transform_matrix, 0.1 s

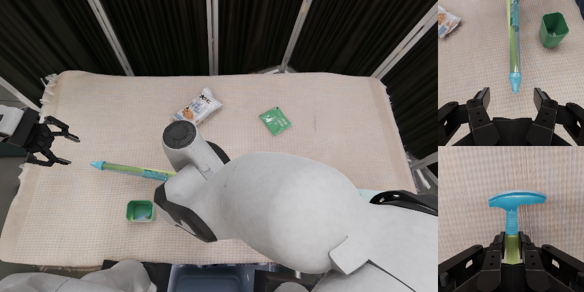R 342 93 76, 0 0 -100, -100 -1 0, 18. L 347 454 176, 0 -53 -85, -100 6 -3, 60. Camera 146 -15 848, 37 5 -93, 13 -99 0
right matrix: 0.007 -1.000 0.004 0.342 -1.000 -0.007 0.004 0.093 -0.004 -0.004 -1.000 0.076; gripper: 0.018
left matrix: -0.065 -0.998 -0.003 0.347 -0.844 0.057 -0.533 0.454 0.532 -0.032 -0.846 0.176; gripper: 0.060

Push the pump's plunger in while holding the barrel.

right matrix: 0.015 -1.000 0.003 0.327 -1.000 -0.015 -0.006 0.068 0.006 -0.003 -1.000 0.137; gripper: 0.000
left matrix: -0.033 -0.999 -0.026 0.350 -0.839 0.042 -0.543 0.460 0.544 0.004 -0.839 0.194
